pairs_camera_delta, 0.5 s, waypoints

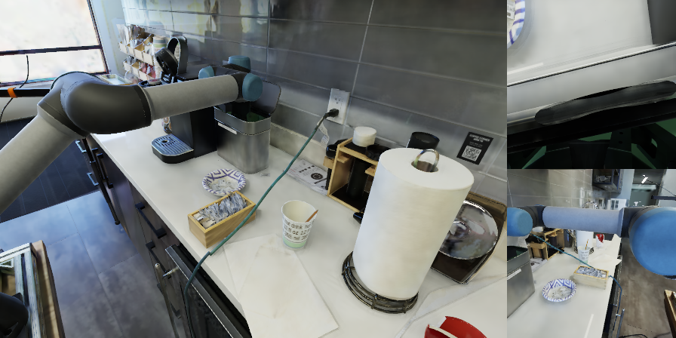R -52 -129 1048, -2 85 53, -45 -48 75, 40. Camera 552, 2 -85 -53

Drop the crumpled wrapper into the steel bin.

position x=+2 y=+7 z=+3 rotation rx=-0.2 ry=+0.0 rz=+0.3 grip=-39
